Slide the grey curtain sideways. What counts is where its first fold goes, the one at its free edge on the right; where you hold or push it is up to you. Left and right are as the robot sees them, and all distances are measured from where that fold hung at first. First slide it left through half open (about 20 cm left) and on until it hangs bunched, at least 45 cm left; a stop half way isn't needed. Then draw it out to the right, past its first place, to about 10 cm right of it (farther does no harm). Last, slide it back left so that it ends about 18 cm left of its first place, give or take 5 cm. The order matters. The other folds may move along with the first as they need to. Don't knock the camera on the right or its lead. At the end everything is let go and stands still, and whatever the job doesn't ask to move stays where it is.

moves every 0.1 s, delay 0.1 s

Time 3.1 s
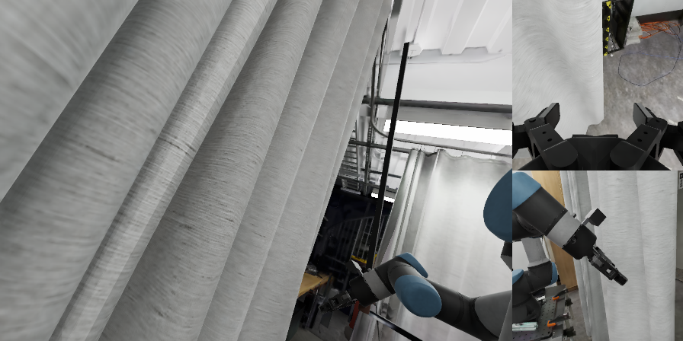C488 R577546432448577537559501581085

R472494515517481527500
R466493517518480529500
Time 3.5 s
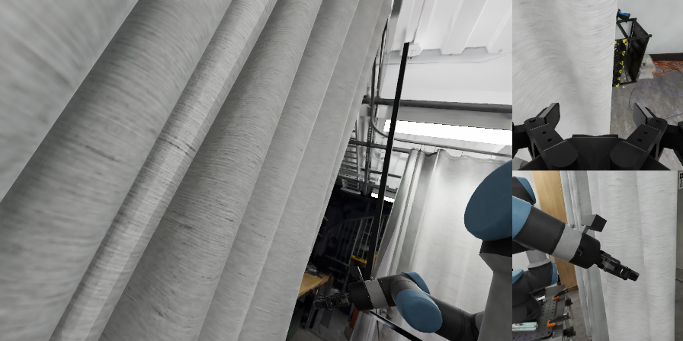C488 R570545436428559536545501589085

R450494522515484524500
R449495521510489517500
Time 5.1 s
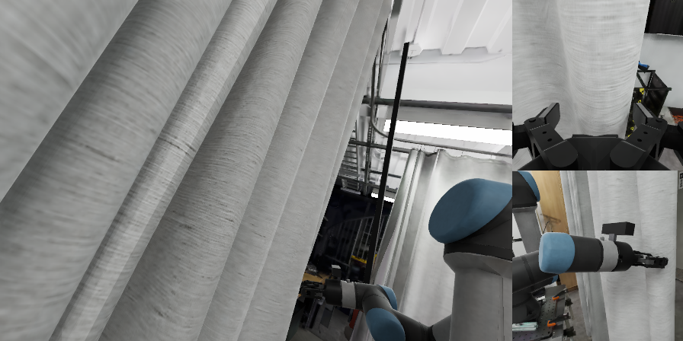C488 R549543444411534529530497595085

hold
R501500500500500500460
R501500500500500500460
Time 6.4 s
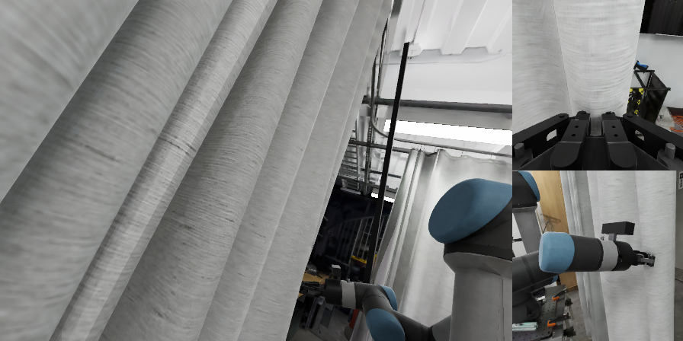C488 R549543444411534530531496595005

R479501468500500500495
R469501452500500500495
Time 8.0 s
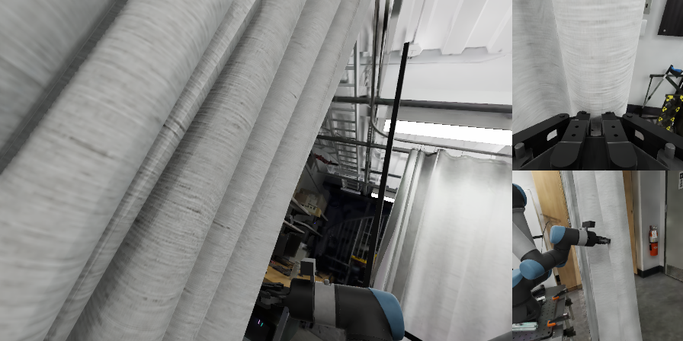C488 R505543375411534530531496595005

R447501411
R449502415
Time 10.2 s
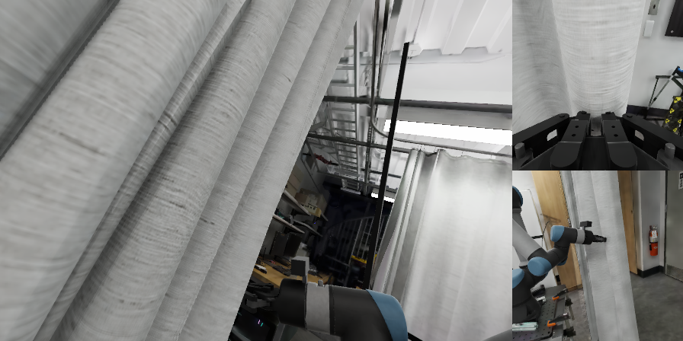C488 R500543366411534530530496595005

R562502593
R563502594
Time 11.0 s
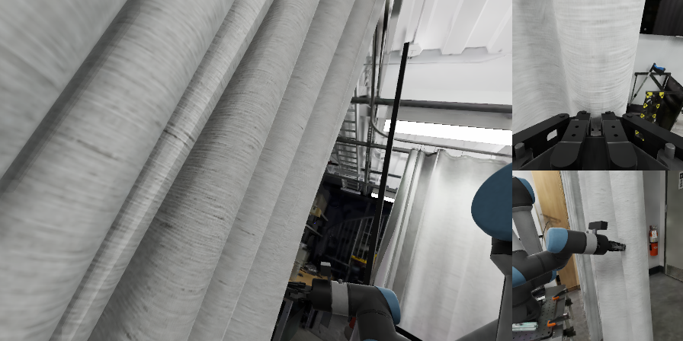C488 R530543414411534530530496595005

R562502594
R562502594
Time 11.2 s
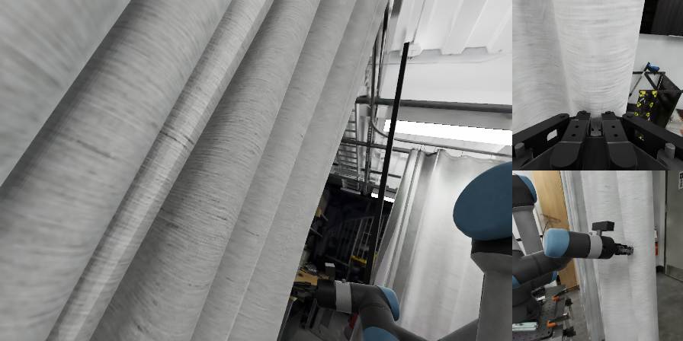C488 R537543425411534530530496595005

R562502595
R562502595
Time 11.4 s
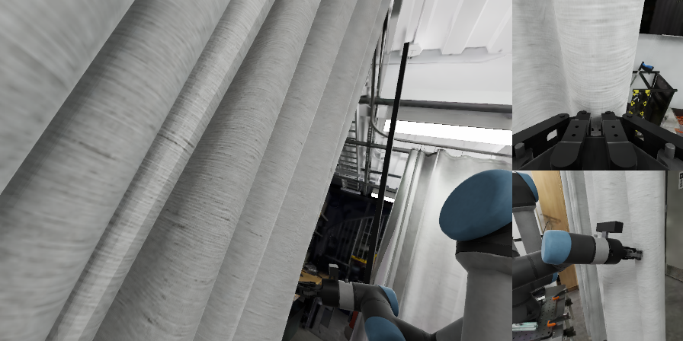C488 R544543437411534530530496595005

R560502591
R558502587
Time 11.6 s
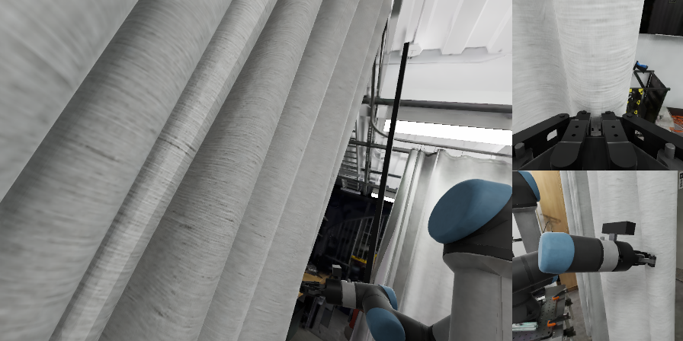C488 R551543448411534530531497595005

R548502571
R539502557
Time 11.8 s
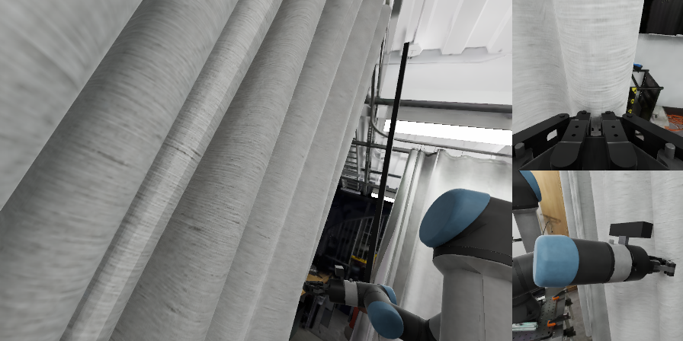C488 R558543459411534530531497595005

R526502538
R517502523
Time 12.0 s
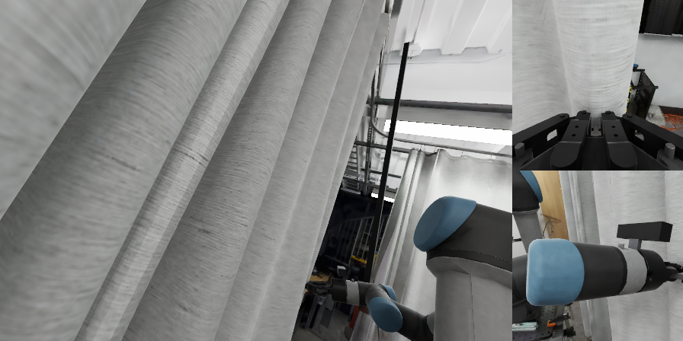C488 R562543466411534530531497595005

R505502506
R497502494
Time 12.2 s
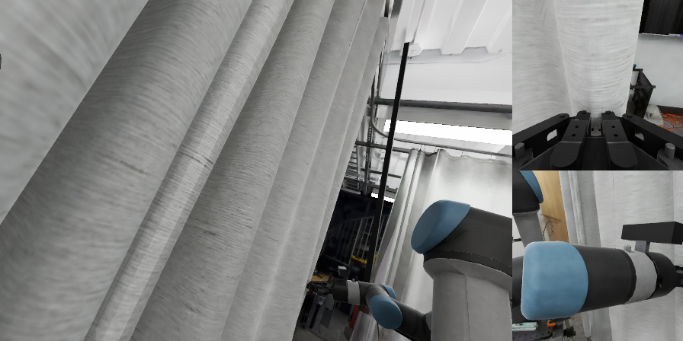C488 R565543469411534530531497595005

R484502474
R473502458
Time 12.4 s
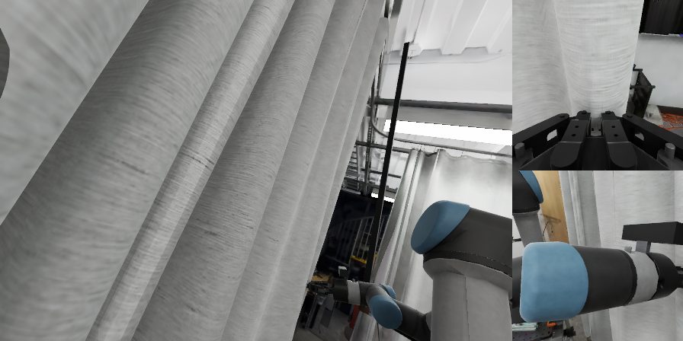C488 R565543469411534530531497595005

R461502441
R453502429
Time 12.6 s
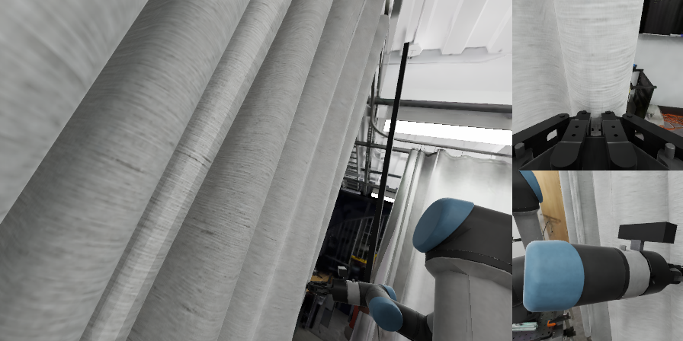C488 R562543465411534530531497595005

R448502421
R446502417
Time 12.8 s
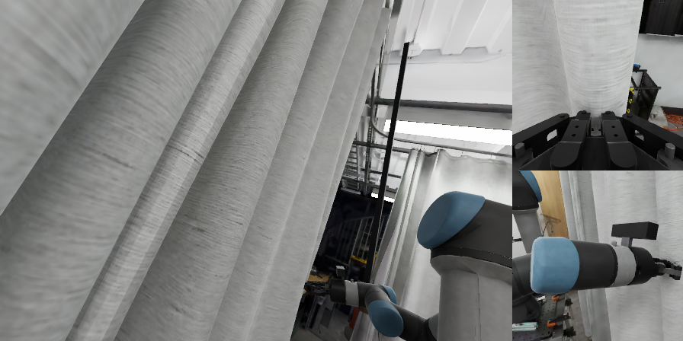C488 R557543457411533530531497595005

R445502415
R444502414
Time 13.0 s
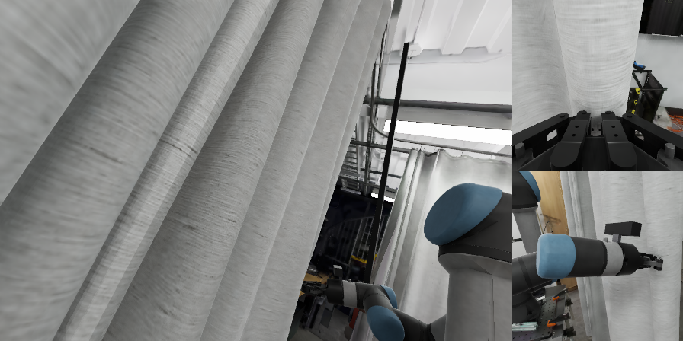C488 R551543447411533530531497595005

R444502414
R444502414
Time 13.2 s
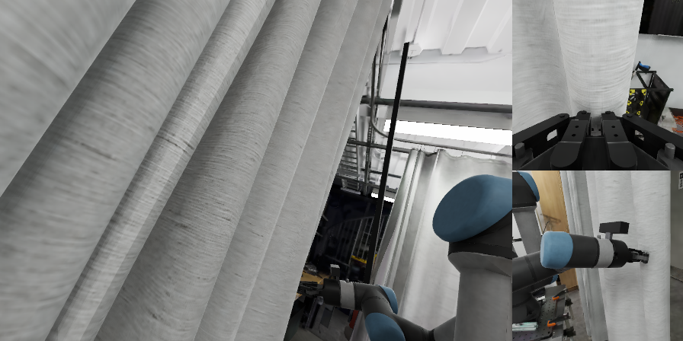C488 R544543437411533530531497595005

R446502417
R449502421
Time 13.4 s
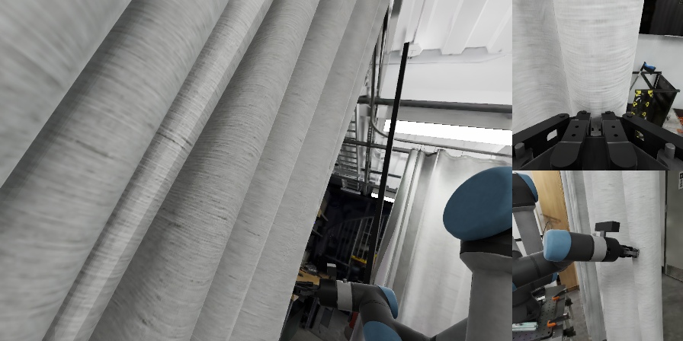C488 R537543427411534530531497595005

R458502434
R466502447
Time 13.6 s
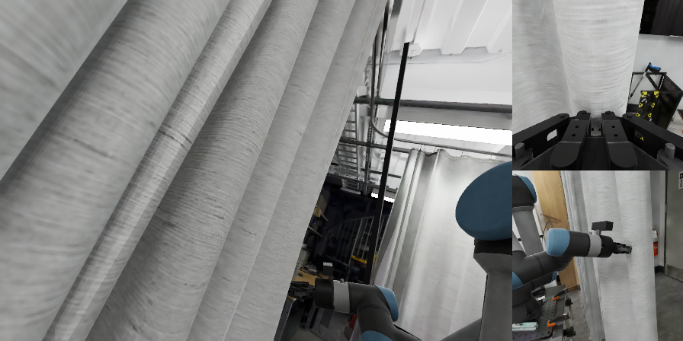C488 R531543417411534530531497595005

R477502464
R486502478
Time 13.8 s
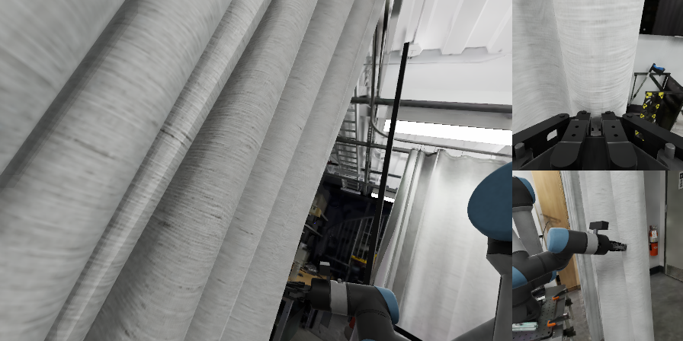C488 R527543410411534530531497595005

R492502488
R496502494
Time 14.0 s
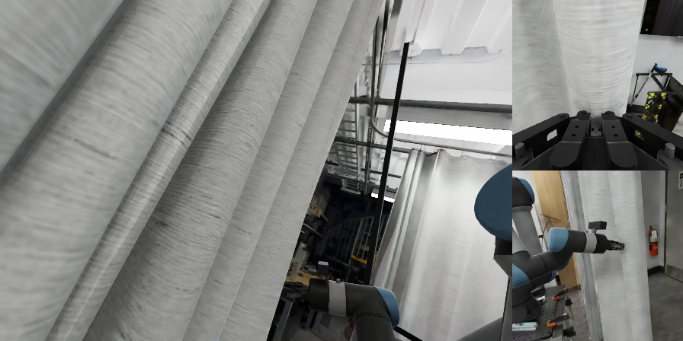C488 R525543407411533530531497595005

R498502496
R499502497
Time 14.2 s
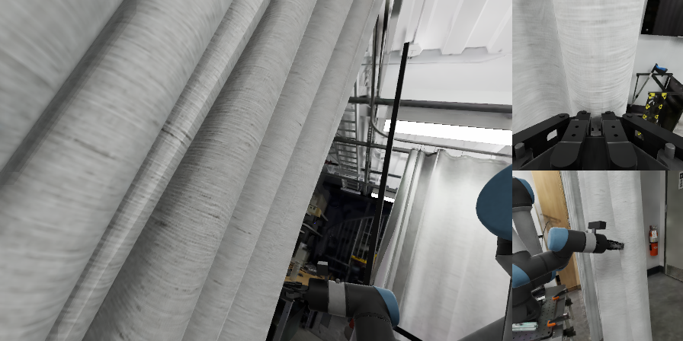C488 R525543407411533530531497595005

R499502498
R499502498
R499502499
R499502499499499499540
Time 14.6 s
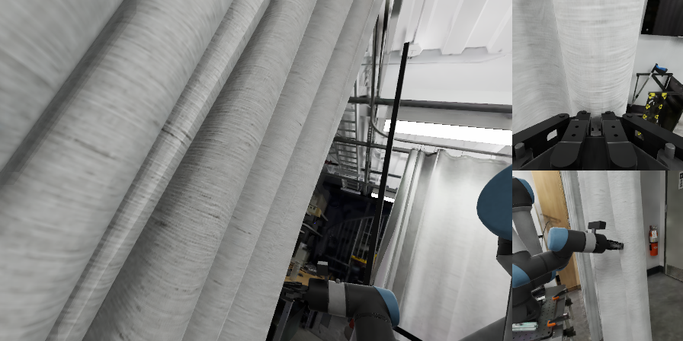C488 R524543406411533530531497595005

R500502499499499499540
R500502499499500499540
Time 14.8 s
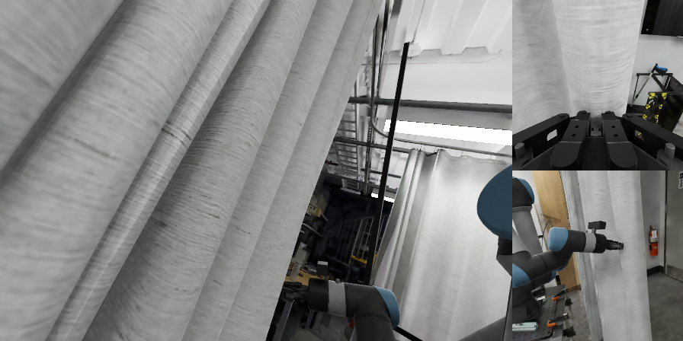C488 R524543406411533530531497595005

R500502499499500499540
R500501499500500500540
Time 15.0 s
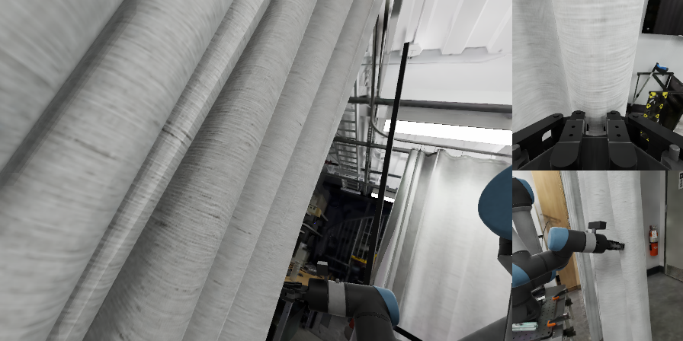C488 R524543406411534530530497595014

R500500498500500500540
R502499498500500500540
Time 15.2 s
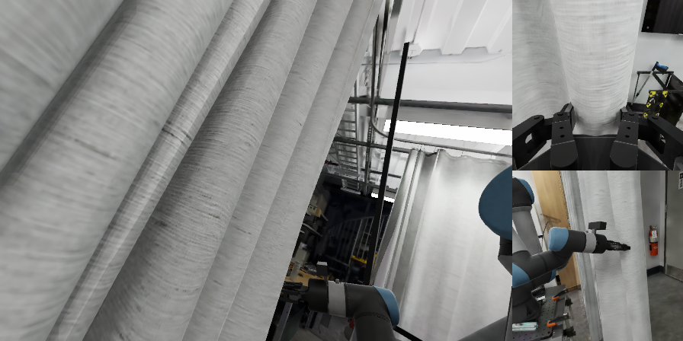C488 R525543406411535530531497595044

R505499497501500500540
R511499495501500500533
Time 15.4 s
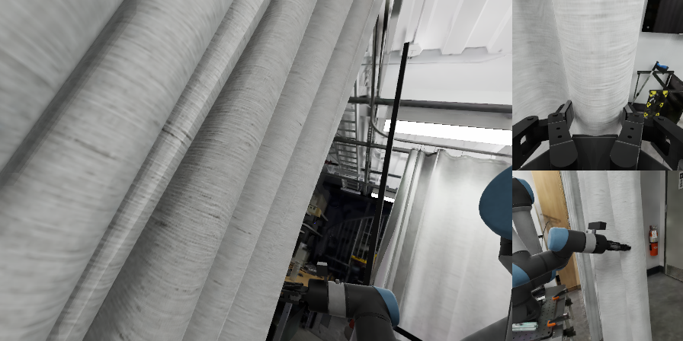C488 R525543406411535530531497595052

R517499494501500500520
R526499492500500500506
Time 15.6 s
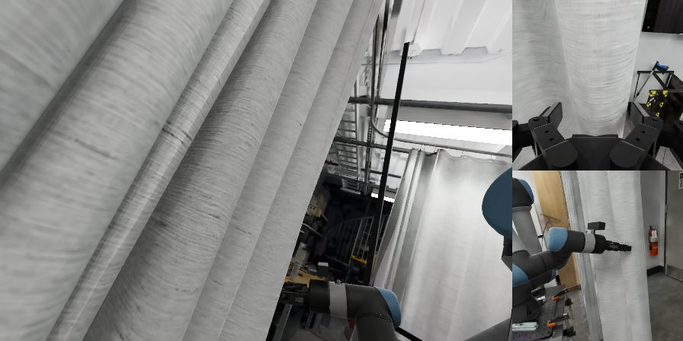C488 R525543406411535530531497595079

R533498490
R538498488
